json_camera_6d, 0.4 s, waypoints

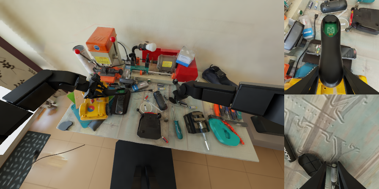R 251 27 655, -5 42 91, 93 -31 19, 19. L -205 -10 503, 68 30 67, 10 87 -49, 41. Base. Camera 594, 1 -49 -87
{"right": {"position": [0.251, 0.027, 0.655], "rotation": [-0.359, -0.856, 0.373, 0.932, -0.306, 0.193], "gripper": 0.019}, "left": {"position": [-0.205, -0.010, 0.503], "rotation": [0.722, -0.405, -0.561, 0.104, 0.865, -0.490], "gripper": 0.041}, "base": [0.000, 0.000, 0.000]}

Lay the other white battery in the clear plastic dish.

{"right": {"position": [0.254, 0.030, 0.654], "rotation": [-0.359, -0.854, 0.376, 0.932, -0.307, 0.194], "gripper": 0.015}, "left": {"position": [-0.205, -0.010, 0.502], "rotation": [0.722, -0.404, -0.562, 0.103, 0.866, -0.490], "gripper": 0.031}, "base": [0.000, 0.000, 0.002]}
